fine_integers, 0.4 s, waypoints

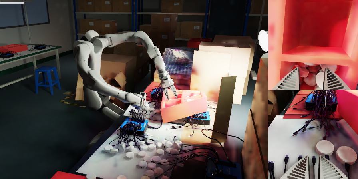R 449 11 32, -3 82 -57, 100 4 0, 20. L 650 65 135, 36 10 -93, -87 -33 -37, 52. Camera 952 -1672 845, -32 88 -34, 94 34 0
44891,1149,3206,-16066,-16678,-8392,1991,65020,6538,13496,-23219,16064,-3488,5221

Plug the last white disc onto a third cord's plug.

44901,1157,3213,-16049,-16682,-8396,1998,65365,6229,12870,-23242,16219,-3519,5290
